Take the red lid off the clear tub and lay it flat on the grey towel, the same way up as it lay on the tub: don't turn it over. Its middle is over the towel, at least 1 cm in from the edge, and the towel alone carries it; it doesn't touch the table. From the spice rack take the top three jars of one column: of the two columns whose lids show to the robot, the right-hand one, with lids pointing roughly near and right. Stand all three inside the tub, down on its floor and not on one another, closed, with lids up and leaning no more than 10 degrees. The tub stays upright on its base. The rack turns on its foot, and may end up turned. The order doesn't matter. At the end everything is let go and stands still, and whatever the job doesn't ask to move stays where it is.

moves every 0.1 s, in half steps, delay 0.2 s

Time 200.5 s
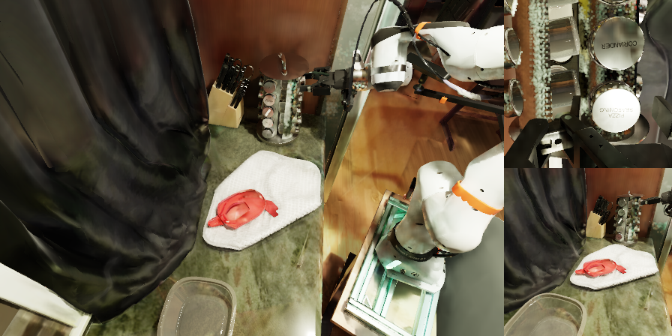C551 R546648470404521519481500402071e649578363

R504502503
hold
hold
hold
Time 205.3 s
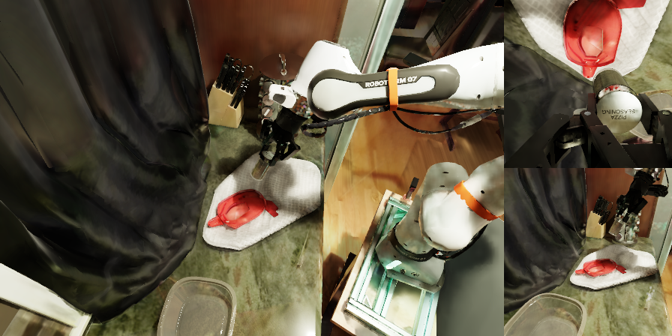C551 R513658382460589477558505419044e642576343

R387520367520484469490
R390518361519486473490
R393518358519488473490
R397516354519490475490
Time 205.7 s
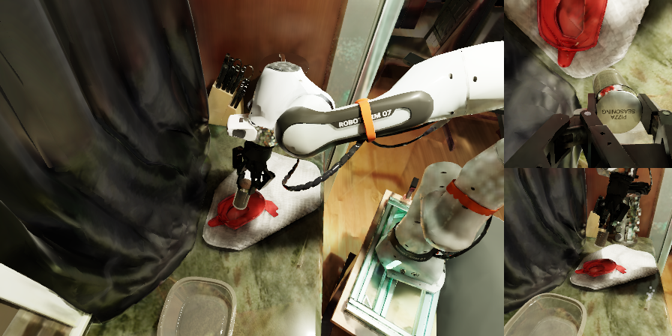C551 R498662360477596483569503427044e627575346

R398516352521492477490
R396518350520494479490
R394522348520496481490
R396528350515498485490
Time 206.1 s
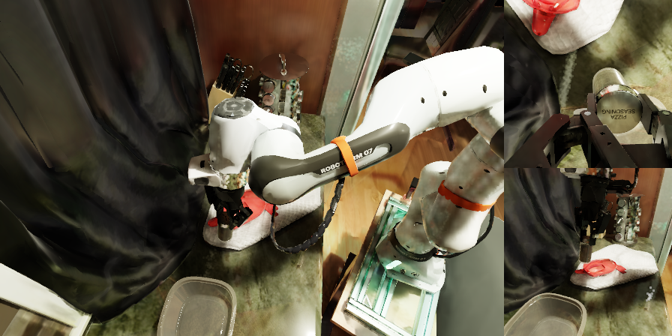C551 R487666336490599491575502434044e610577347

R395534354512500488490
R403536376508502491490
R412534396505506495490
R430524430505508497490
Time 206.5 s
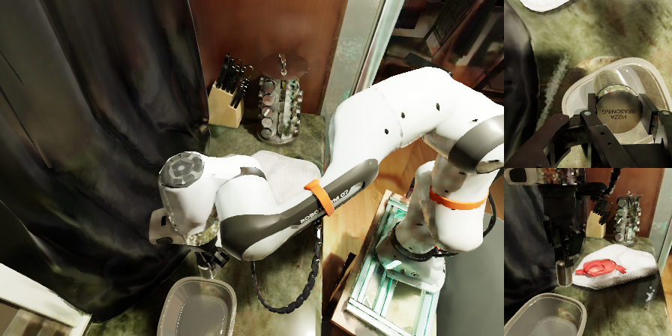C551 R476671312498600499579501439044e591584346

R444514453504508499490
R461500478504508501490
R471492492504508501490
R480488500504508501490
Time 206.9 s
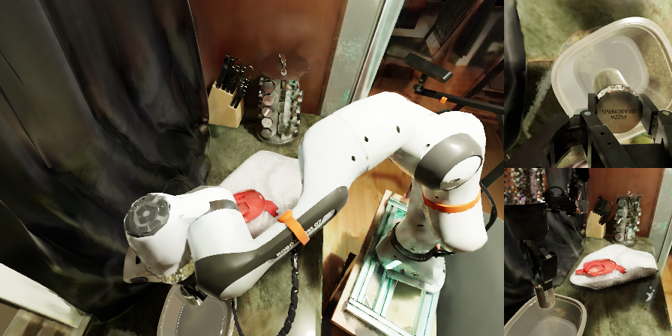C551 R468676299500600499580499439044e579592343

R485486503504508503490
R487488502504506503490
R489490502504506503490
R492492500504506501490
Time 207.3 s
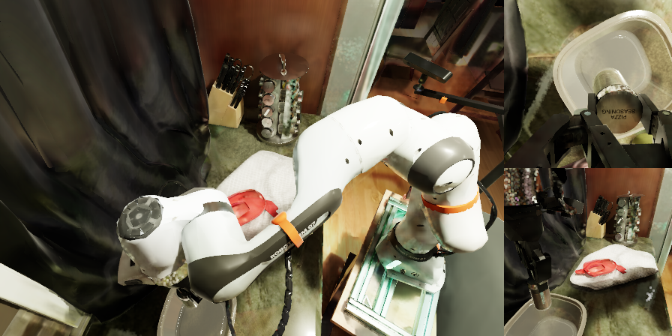C551 R467676299500600499579499439044e577594342

R494496499
R494500497
R496502497
hold
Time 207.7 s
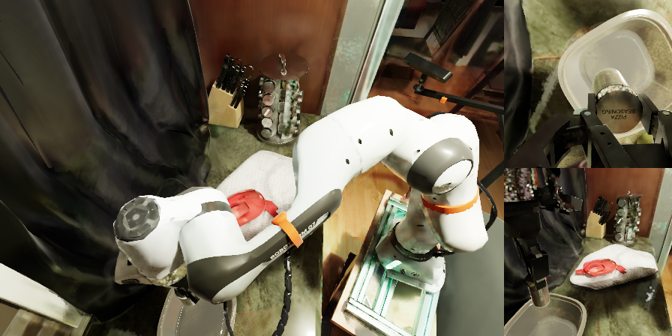C551 R466675299500600501578501437044e576594342

hold
hold
hold
hold
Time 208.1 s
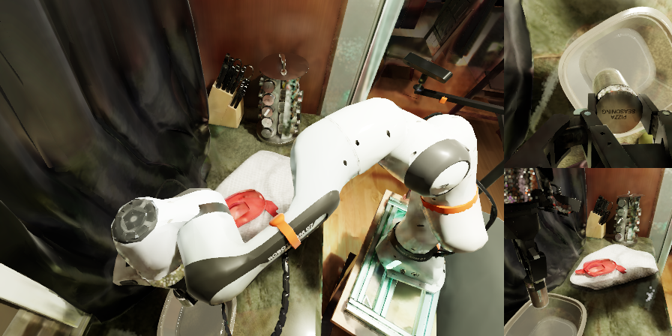C551 R465675299500600501577501437044e575595342

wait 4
R502508502
R502520502
R501550504
R501578506
R499608506
R496624509
R496620511
R496606511
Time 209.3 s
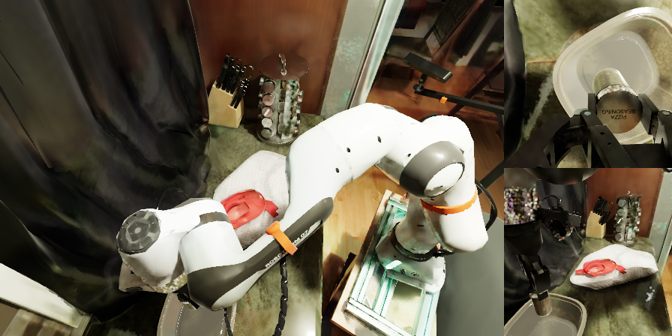C551 R466683299501600502578500437044e574597342

R496576509497502506490
R497552507497502506490
R499528508499502506490
R499514508499502506490
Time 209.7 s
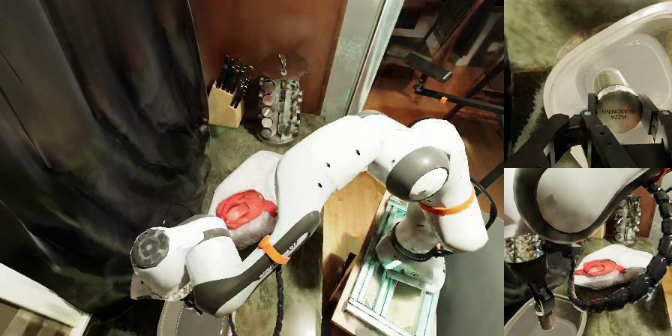C551 R466700299502600501578499437044e570600342

R499508508499502506490
R499506508
R499506508
R498506510
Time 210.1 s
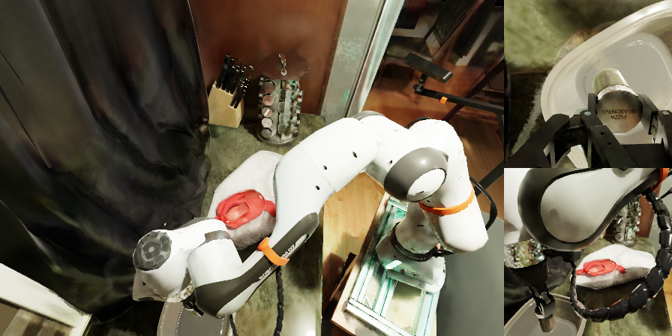C551 R465702299502600501578499437044e570601342

R502504511
R504500509
R505498507
R506496503
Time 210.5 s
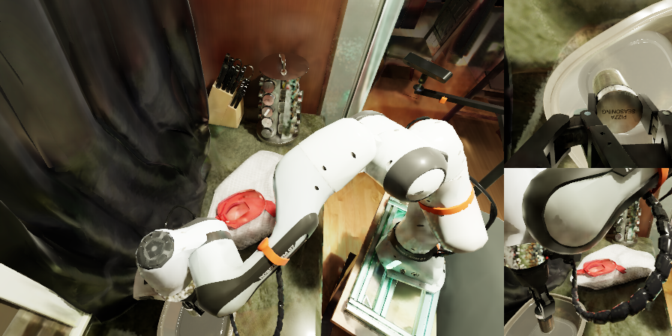C551 R465703299500600500578500437044e570601342

R504496501
hold
hold
hold
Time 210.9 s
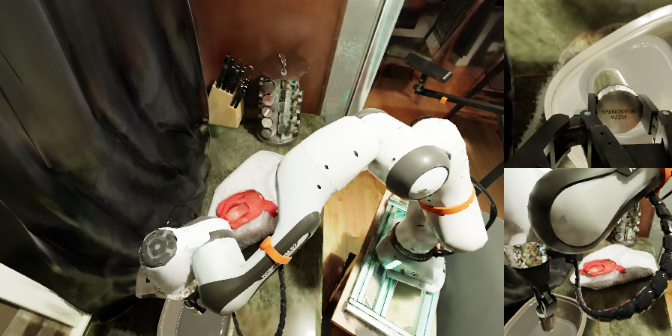C551 R465703300499600501577501437044e571600343

hold
hold
hold
R498500498500500500515
R498500498500500500515
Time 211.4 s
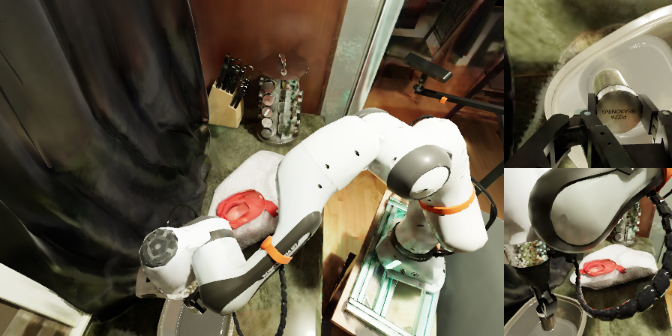C551 R465703300499600501577501437044e571600343

R498500498500500500515
R498498498500500500508
R498486498
R500472498
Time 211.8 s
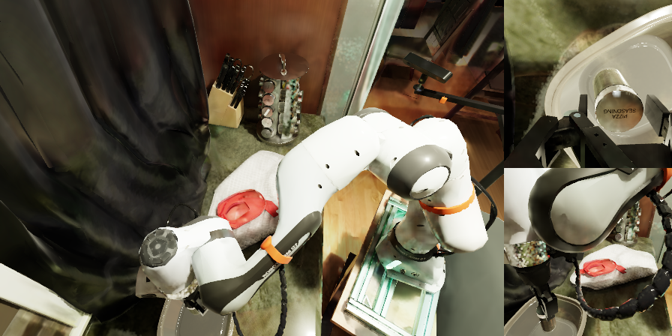C551 R465703300499600501577501437059e571600343

R502436502
R505402505
R521384530496502499500
R536378556492502500500
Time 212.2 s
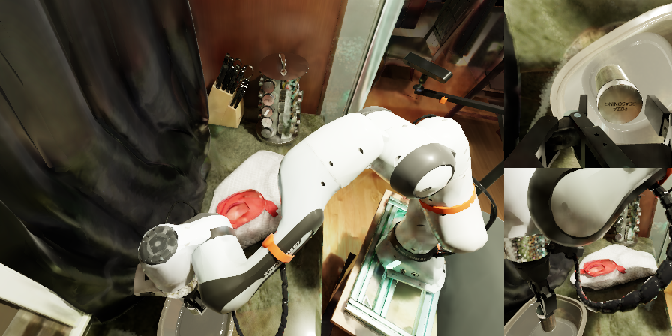C551 R464698301497600501577503436059e573598343

R560406601489502502500
R582436638487502504500
R600464661484502507500
R605478666484502511500
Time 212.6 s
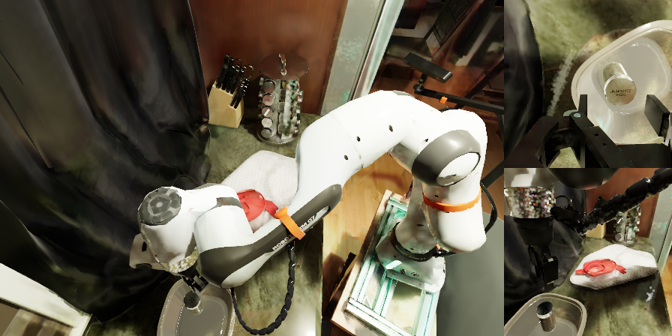C551 R466681309494600498575503433059e582590345

R609484667485502513500
R607482665487502516500
R606480659486502518500
R605478656484504519500
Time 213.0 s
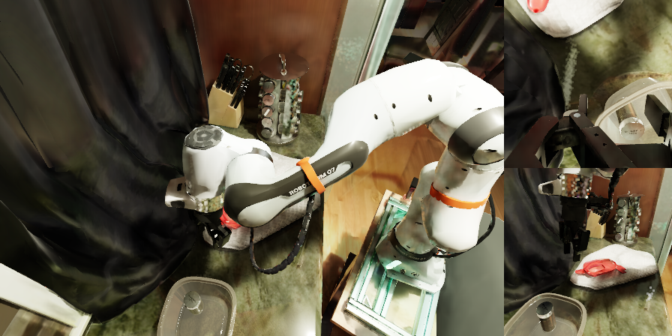C551 R478676335490599490572500430059e599581350

R608478651484504521500
R609478647486506522500
R612478641485508526500
R613478635485510528500
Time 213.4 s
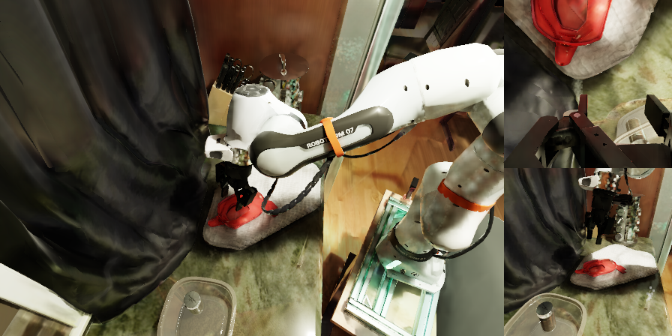C551 R492672361480596482568500427059e616576349

R618478628484514530500
R623478625486516532500
R628478618485518534500
R631478612485520536500
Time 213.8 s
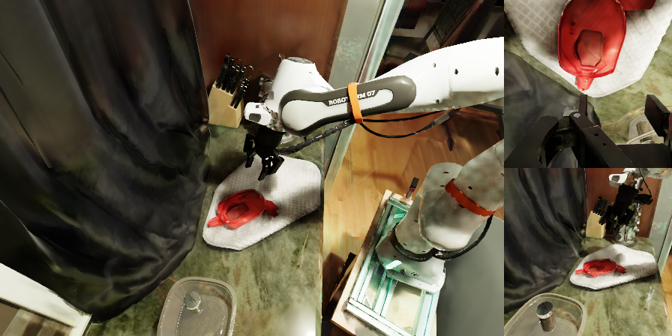C551 R506669381469592477562501422059e629574347

R637478603484524540500
R641476596484526542500
R646476587484528544500
R650474579484530544500
